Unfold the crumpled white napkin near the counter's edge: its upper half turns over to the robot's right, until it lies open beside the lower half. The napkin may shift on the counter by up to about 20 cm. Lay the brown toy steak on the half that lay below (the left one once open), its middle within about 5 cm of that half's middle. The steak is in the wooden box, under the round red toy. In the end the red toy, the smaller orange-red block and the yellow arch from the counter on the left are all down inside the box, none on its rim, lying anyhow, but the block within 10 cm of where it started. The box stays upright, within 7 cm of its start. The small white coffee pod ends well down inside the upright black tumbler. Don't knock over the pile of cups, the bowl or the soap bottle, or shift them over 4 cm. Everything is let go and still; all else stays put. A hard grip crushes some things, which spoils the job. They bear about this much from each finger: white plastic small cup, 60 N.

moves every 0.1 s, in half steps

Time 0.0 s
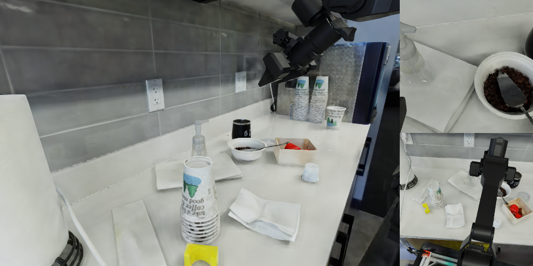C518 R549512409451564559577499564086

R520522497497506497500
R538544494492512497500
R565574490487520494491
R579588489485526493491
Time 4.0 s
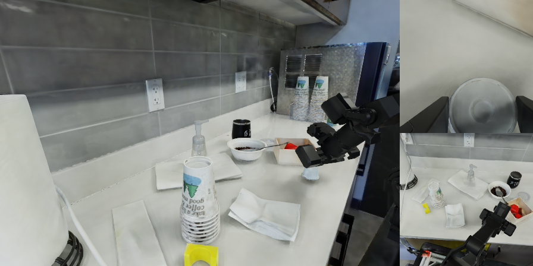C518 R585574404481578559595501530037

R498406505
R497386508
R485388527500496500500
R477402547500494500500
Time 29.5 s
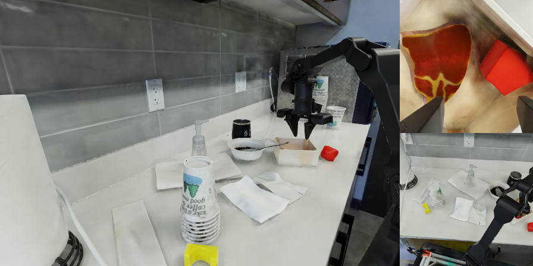C518 R592565438506600499558496418042

R488482524514388492500
R489484521512402493500
R492486518511416494500
R494490513507442497500
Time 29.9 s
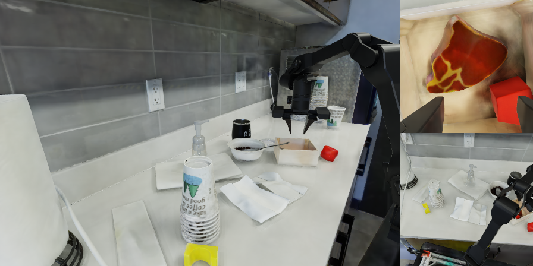C518 R590562442505599512595499470042

R495492508506462498500
R497496503502482499500
hold
hold
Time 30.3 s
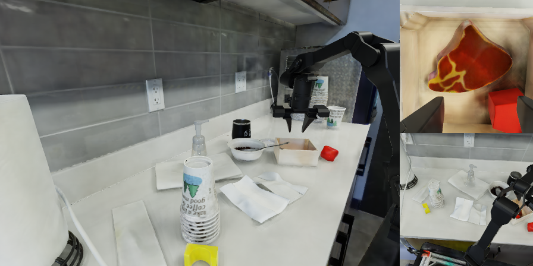C518 R589562443504599514598499482042

hold
hold
R503506503497514503500
R504510505495528504500
R507518508492546507500
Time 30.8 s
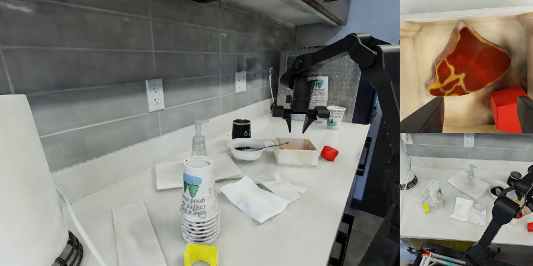C518 R590563444504599511595500469042

R510522509488558509500
R509522512487564511500
R509522512487566511500
R507538508490548508500
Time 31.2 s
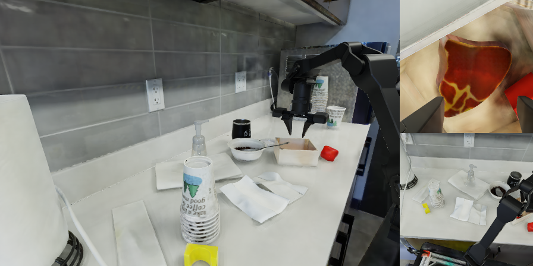C518 R592568446500600502573501432042

R506554504493532505500
R501564502496512501500
R499566503
R500550500
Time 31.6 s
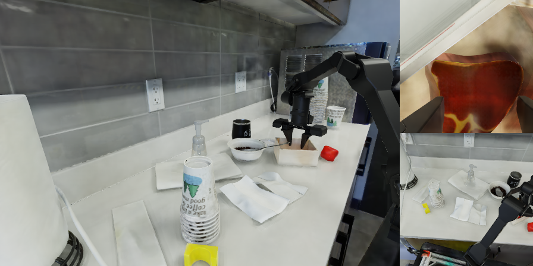C518 R592580446500600500566500425042

R501534497
R500524500
R500524500
R500514500
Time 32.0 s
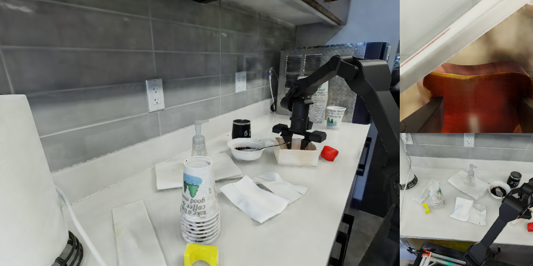C518 R592584446500600500566500425042

R499504498
hold
hold
R501502502500480500500
R500504504500460500500
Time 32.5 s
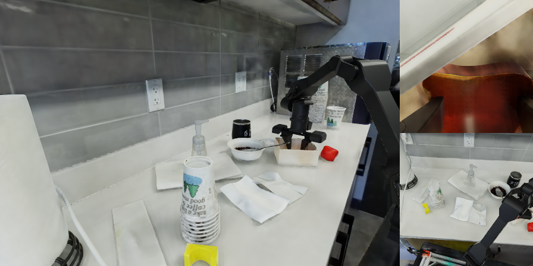C518 R592585446499600500572501431042

R500502506499448498500
R502502506499448498500
R502502506499448498500
R502504506499448498500
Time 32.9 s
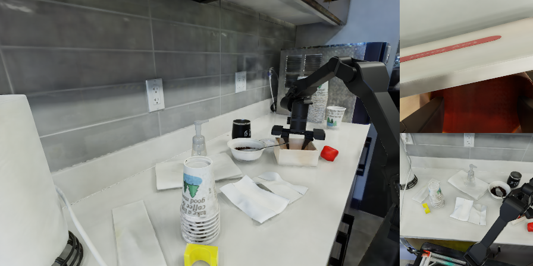C518 R592585447499600500592501461042

R501504504499448498500
R504504505499448498500
R502504506498452501500
R502504506498454501500
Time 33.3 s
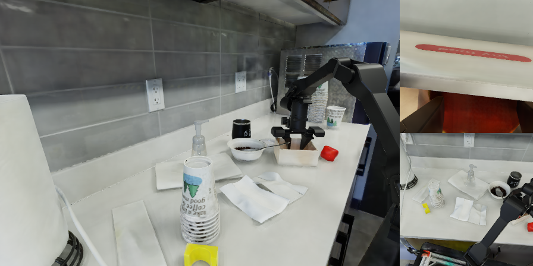C518 R593585449499600499600501495042

R501494502499474498500
R502486499499492498500
R494490483499516498512
R483494472500530500512
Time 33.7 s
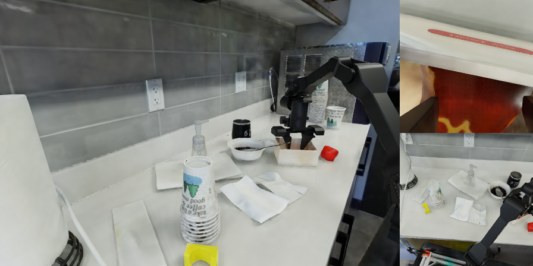C518 R592583447499600498600501497052

R481498467500536500514
R482498470500532500507
R492498484502518499500
R499500496500506500500
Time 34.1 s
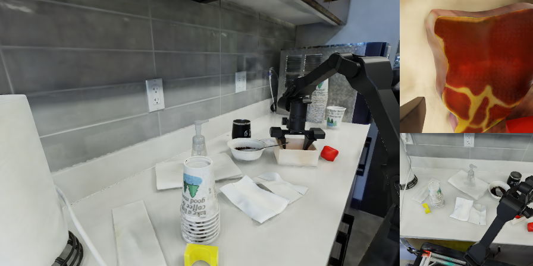C518 R589583442500600498598500479063

hold
hold
hold
hold
R502506499502498499500
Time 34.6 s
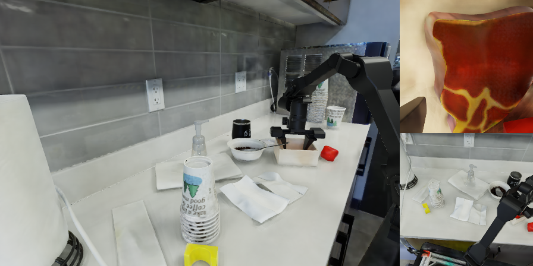C518 R589583442500600498598500479063

R500512500502496499500
R500514500
R500514500
R500508500500500500495
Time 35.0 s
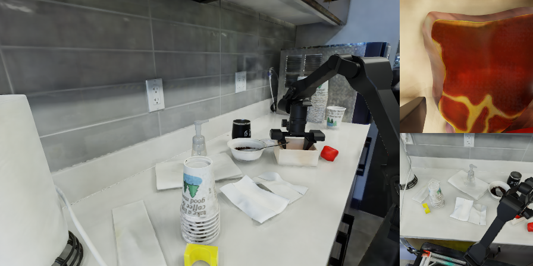C518 R589586442500600499598500481061

R500504500500498500495
R500500500500498500491
R500500500500500500491
R500500500500500500491
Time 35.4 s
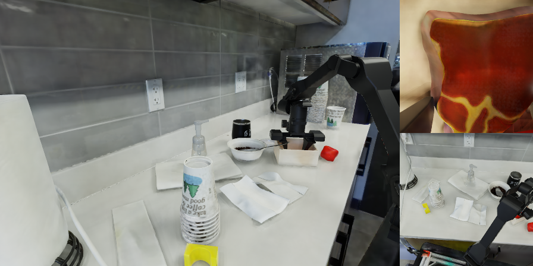C518 R589586442500600499598500482054

R501500502500500500491
R500500500500500500495
R498498501500500500495
R502500499500500500495
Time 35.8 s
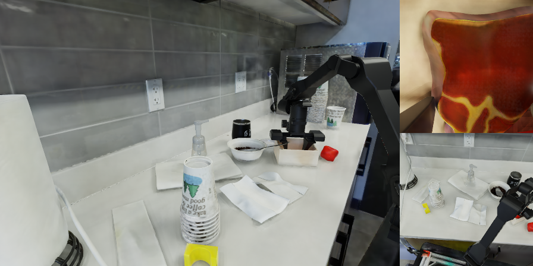C518 R589586442500600499598500482053

R500500500500500500506
hold
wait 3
R499480498
R499464496
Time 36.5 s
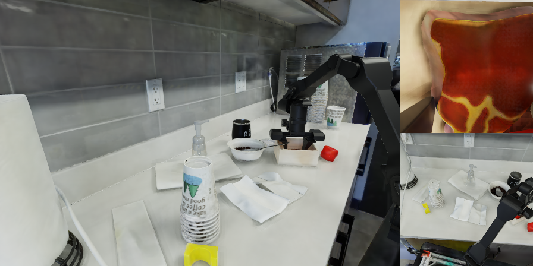C518 R589584442500600499598500482053

R500436500
R500416500
R499402496
R495394491500496500500
